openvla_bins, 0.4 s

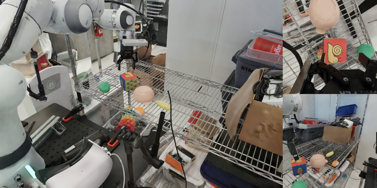R -85 -139 1175, -4 94 33, -87 13 -47, 88. Camera 655, 0 -83 -56

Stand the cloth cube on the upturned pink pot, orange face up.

127 128 128 127 128 129 255
